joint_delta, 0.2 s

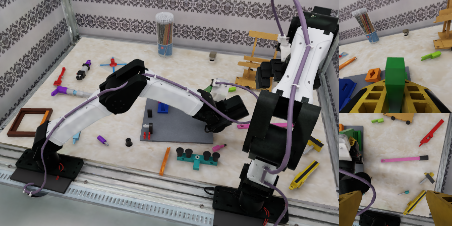R joints -15 66 77 -78 -10 -24, 234 -337 249, 41 7 -91, 18 -98 1, 92. L joints -66 147 114 -28 -74 -43, 349 -134 83, 94 24 -23, 17 -95 -28, 12. Camera -433 -181 755, 69 17 -70, 23 -97 -1

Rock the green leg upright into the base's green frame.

R500500500500500500501 L502494477523518512488
